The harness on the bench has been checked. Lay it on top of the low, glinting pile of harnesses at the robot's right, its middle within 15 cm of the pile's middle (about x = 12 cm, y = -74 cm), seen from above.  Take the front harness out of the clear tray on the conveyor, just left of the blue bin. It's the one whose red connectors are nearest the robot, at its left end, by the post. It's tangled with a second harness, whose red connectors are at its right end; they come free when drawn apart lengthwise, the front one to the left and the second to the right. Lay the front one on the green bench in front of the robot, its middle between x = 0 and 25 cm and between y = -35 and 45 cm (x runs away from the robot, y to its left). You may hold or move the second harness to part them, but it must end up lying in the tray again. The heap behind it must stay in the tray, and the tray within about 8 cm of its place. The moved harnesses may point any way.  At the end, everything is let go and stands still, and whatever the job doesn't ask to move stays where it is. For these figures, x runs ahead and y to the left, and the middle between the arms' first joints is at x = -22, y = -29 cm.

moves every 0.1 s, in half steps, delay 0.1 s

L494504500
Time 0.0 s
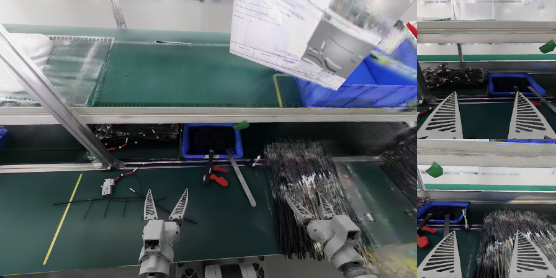C554 R600660302497541591600496505118e586603142 L470650299494531595600501506118e475603134

L486506501
L472514502496498500491
L462520502494496498491
L450524503492496497491
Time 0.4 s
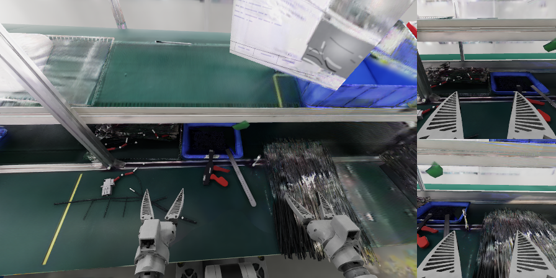C554 R600660302497541591600496505118e586603142 L465651299493532594600501507112e475604135

L442528504492496499500e481524513
L440532504492496497492e477526515
L438534504492496497494
L440534504492496499492
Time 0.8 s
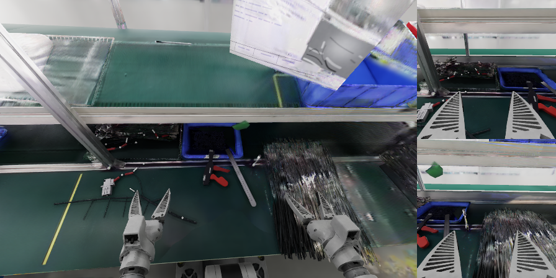C554 R600660302497541591600496505118e586603142 L451657300490538592599500510099e472610138

L442532504492496499495
L442532504492496497493
L440532504492496497495
L440532504492496497492
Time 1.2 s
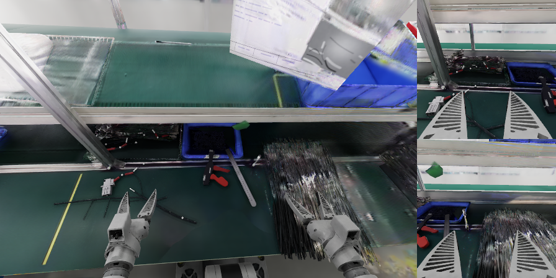C554 R600660302497541591600496505118e586603142 L440663300488542590599501513091e469615141

L440532504492496497495
L439532506492496497493
L439532506492498497495
L440530504492498497492
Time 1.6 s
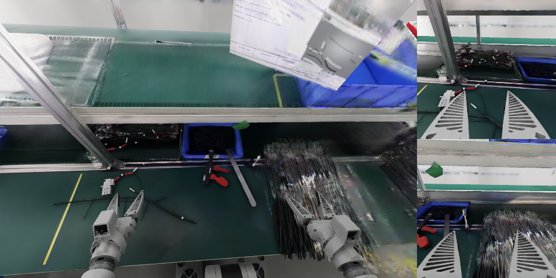C554 R600660302497541591600496505118e586603142 L427669301485547587599500516081e463620146

L440530504492496499495
L439530506492496499493
L440532504492496497495
L440534504492496497500
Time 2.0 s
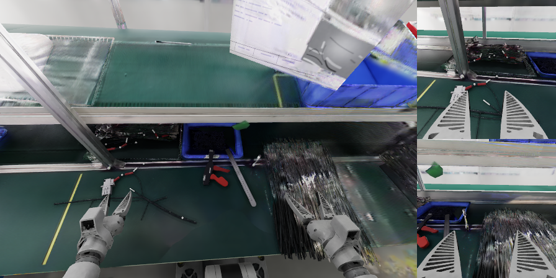C554 R600660302497541591600496505118e586603142 L414675301483552584598501519071e457623151

L442534504492496497500
L444538504490496497500
L446542505490496497500
L468524504
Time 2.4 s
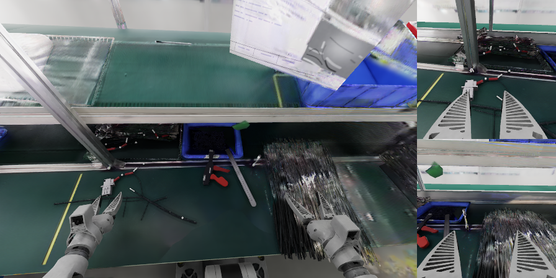C554 R600660302497541591600496505118e586603142 L401684302481558579597501523070e449625157

L472522502496498500500
L468528500496496500500
L468530500494496500500
L482516503
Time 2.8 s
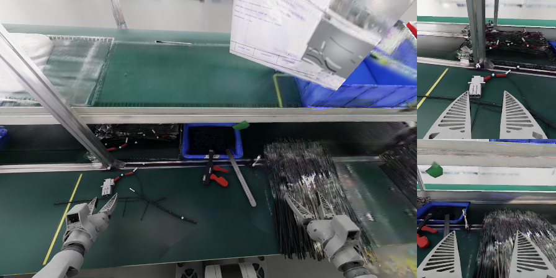C554 R600660302497541591600496505118e586603142 L395688302479560577597501525070e446626161

L484516501
L484520499496500500500
L484516503
L488512503
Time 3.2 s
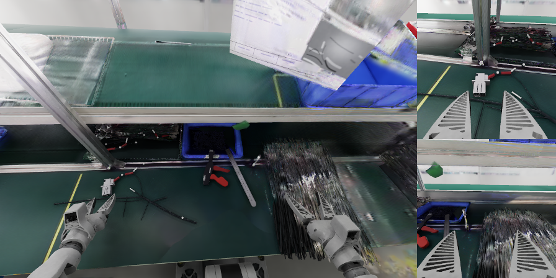C554 R600660302497541591600496505118e586603142 L392691302479562576597502525070e444626163

L490510501498498500500
L494506502
L492510499
L490512497
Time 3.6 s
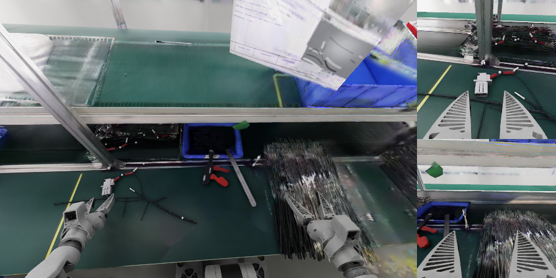C554 R600660302497541591600496505118e586603142 L391693303479562575597501526070e443627164

L490510501498500500500
L496506502
L498502502
L500504500
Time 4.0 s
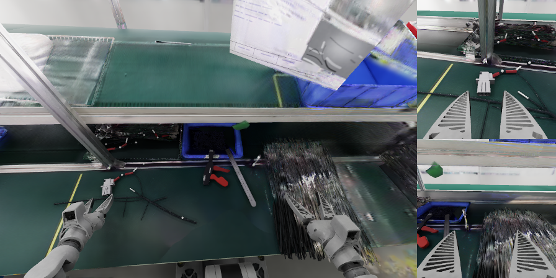C554 R600660302497541591600496505118e586603142 L389694303478563575596502526070e442627165

L502504498
L502504498
L502504498
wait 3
L498506506500500500495
L495512512500500500495
L488518525500500500493
L482524537
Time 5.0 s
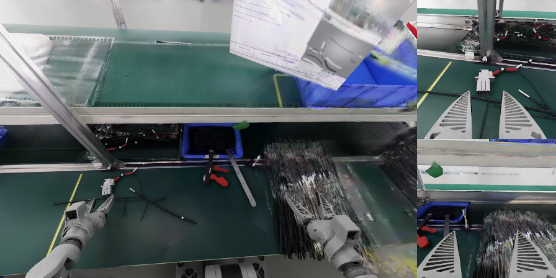C554 R600660302497541591600496505118e586603142 L389697304479564574597501526064e441628167

L477526545502498502495
L477526547
L479520543
L482514535
